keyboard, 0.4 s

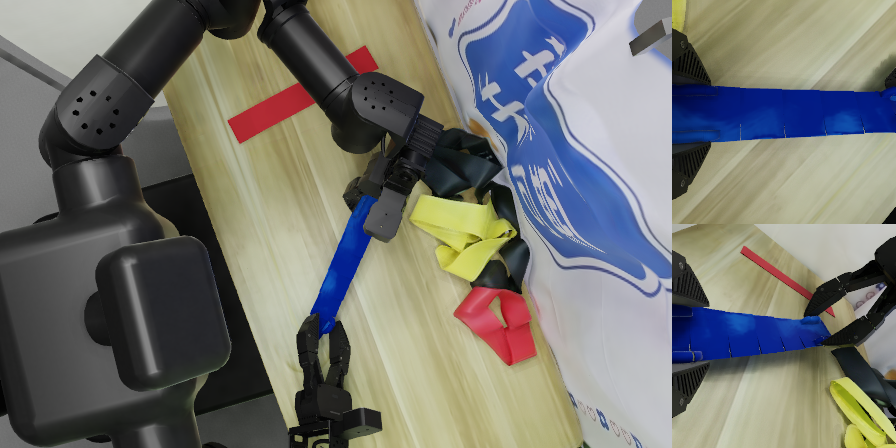R -28 1257 -129, -1 47 88, 71 62 -33, 48. L 53 1254 72, -17 95 -27, -91 -4 41, 48. Camera 1314, -1 100 4, 100 1 0

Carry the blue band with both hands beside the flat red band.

R> a12 w44 e1 j7 x45 L> a1 r1 w37 i2 e4 x44
